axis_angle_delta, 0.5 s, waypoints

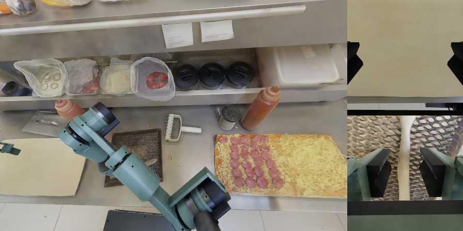R 385 -31 31, 0 0 -100, -91 -42 0, 29. L 407 457 107, 0 1 -100, 2 -100 -1, 75. Camera 290 -275 624, 52 10 -85, 7 -99 -8

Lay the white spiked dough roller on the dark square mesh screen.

right position: 0.0 0.0 3.5; gripper: 6.2
left position: 0.1 0.1 0.2; rotation: 0.32 -0.87 0.37 0.1
